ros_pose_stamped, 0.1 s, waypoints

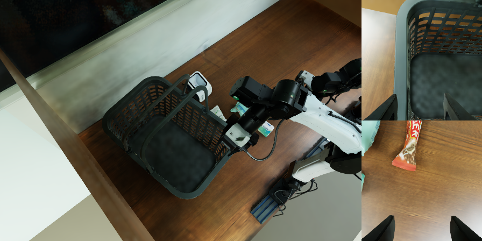R 217 -2 164, 45 9 -89, 20 -98 1, 48. L 229 461 333, 4 68 -74, 97 14 18, 43. Camera 121 720 1011, 35 -28 -89, -64 -77 -1
right_pose: {position: {x: 0.2171, y: -0.0017, z: 0.1643}, orientation: {x: -0.967, y: -0.101, z: -0.233, w: 0.020}}
right_gripper: {position: 0.0483}
left_pose: {position: {x: 0.2289, y: 0.4612, z: 0.3334}, orientation: {x: -0.585, y: -0.725, z: -0.296, w: 0.210}}
left_gripper: {position: 0.0426}

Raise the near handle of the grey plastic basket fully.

right_pose: {position: {x: 0.2162, y: -0.0016, z: 0.1639}, orientation: {x: -0.967, y: -0.101, z: -0.233, w: 0.020}}
right_gripper: {position: 0.0487}
left_pose: {position: {x: 0.2143, y: 0.4643, z: 0.3242}, orientation: {x: -0.582, y: -0.720, z: -0.286, w: 0.245}}
left_gripper: {position: 0.0422}
